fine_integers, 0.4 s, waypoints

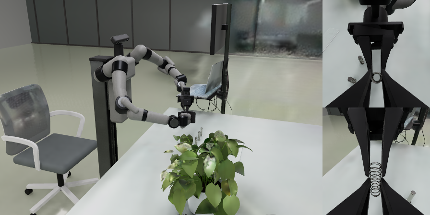R 435 -21 164, -30 93 -20, 95 31 -1, 16. L 432 -11 191, 24 -80 -56, -96 -29 0, 16. Camera 851 -1664 828, -31 89 -34, 94 33 0
43472,-2085,16374,-11017,-14964,-8888,1590,43182,-1093,19085,18985,-14075,10153,1630

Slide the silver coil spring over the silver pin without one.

43655,-1853,15946,-9810,-13286,-9746,4000,43547,-1251,18872,20469,-15235,8462,1075
